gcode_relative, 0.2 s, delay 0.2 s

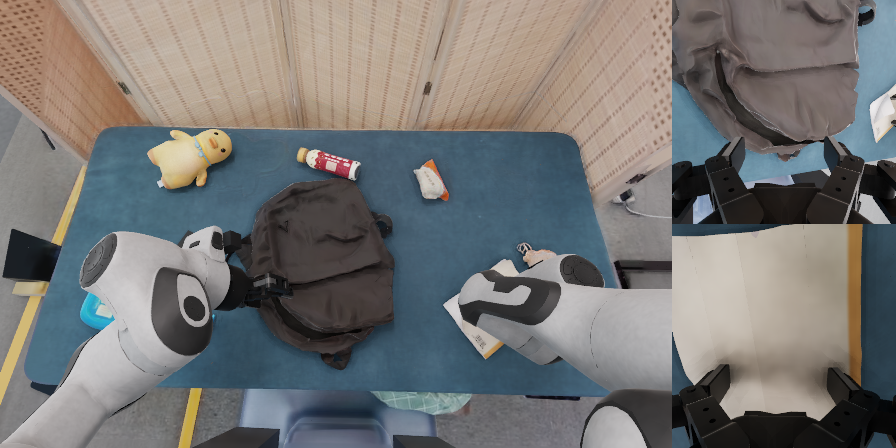R 394 -363 10, 2 1 -100, -86 -50 -2, 85. L 362 136 190, 7 -47 -88, 18 -86 47, 70. Camera 224 3 883, 39 2 -92, 5 -100 0

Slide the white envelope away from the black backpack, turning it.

T1 G91 G1 X-15.2 Y-13.0 Z-0.3 A0.0 B0.0 C-4.3 S84.9
T2 G91 G1 X1.8 Y-6.3 Z-6.5 A-1.2 B1.2 C5.2 S70.0
